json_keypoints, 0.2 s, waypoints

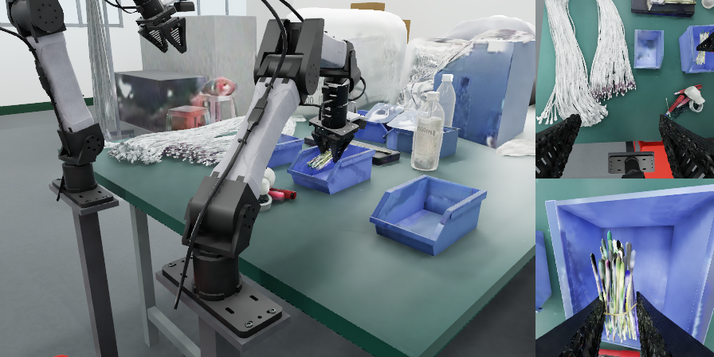R 498 -45 66, 20 19 -96, 4 -98 -19, 35. L 279 300 313, 48 -2 -88, -3 -100 1, 94. Camera -289 -683 357, 63 70 -33, 74 -67 0
{"right": {"points": [473.9, -67.8, 181.0, 497.1, -17.7, 71.0, 499.2, -71.4, 60.6]}, "left": {"points": [222.3, 303.0, 418.8, 277.5, 243.2, 313.8, 281.1, 357.1, 312.6]}}

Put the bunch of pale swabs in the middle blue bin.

{"right": {"points": [477.0, -62.9, 149.9, 498.0, -13.5, 39.8, 500.1, -61.6, 29.6]}, "left": {"points": [222.2, 303.0, 418.8, 277.4, 243.1, 313.9, 281.1, 357.1, 312.7]}}
